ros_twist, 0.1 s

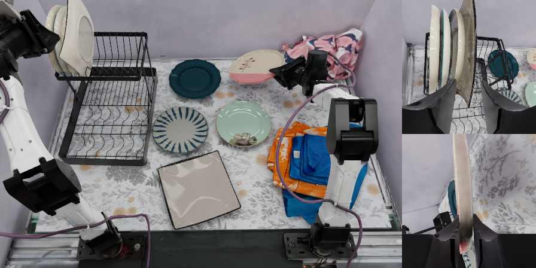R 578 -225 126, 81 35 -47, -33 -38 -86, 13. L 434 419 429, 94 -19 -27, -12 -96 25, 33. Camera -185 18 964, 52 2 -86, 0 -100 -2

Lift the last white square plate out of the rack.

right_twist: {linear: {x: 0.000, y: -0.001, z: 0.006}, angular: {x: 0.00, y: 0.00, z: 0.00}}
right_gripper: {position: 0.000}
left_twist: {linear: {x: 0.000, y: 0.000, z: 0.000}, angular: {x: -0.02, y: 0.03, z: 0.00}}
left_gripper: {position: 0.033}
